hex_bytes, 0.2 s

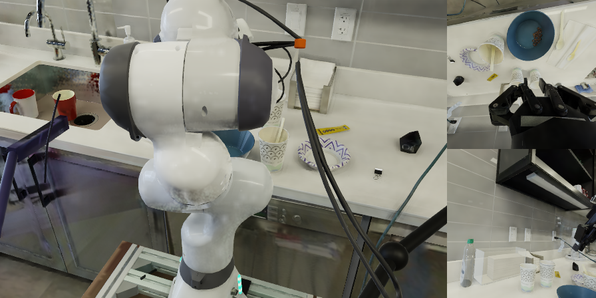R 16 555 1064, 21 86 46, -89 -2 45, 35. Camera 790, 0 58 81, 100 1 0

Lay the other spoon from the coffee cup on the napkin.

7E26F381881281081C97D
